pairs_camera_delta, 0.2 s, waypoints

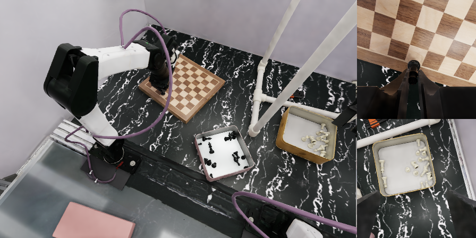R 479 20 504, 50 -27 83, 80 52 -31, 92. L -65 -128 802, 13 12 98, 92 35 -16, 12. Camera 712, 1 -49 -87

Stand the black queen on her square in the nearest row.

R: position x=+0 y=+0 z=+0 | L: position x=+7 y=-6 z=+4 rotation rx=+0.2 ry=+2.6 rz=-0.9 grip=-7
